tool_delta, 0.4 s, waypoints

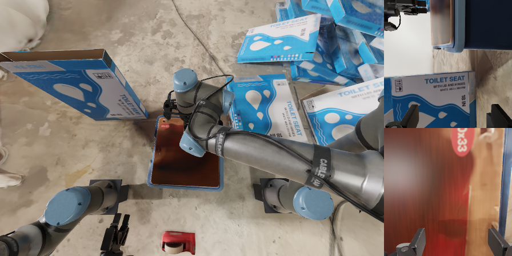R -17 645 232, -1 99 -12, 4 12 99, 79. L -274 638 -143, 5 27 96, -2 96 -27, 88. Camera 968, 0 94 33, 100 0 0

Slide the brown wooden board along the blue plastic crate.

R500499504500500500501 L500499500500500500499
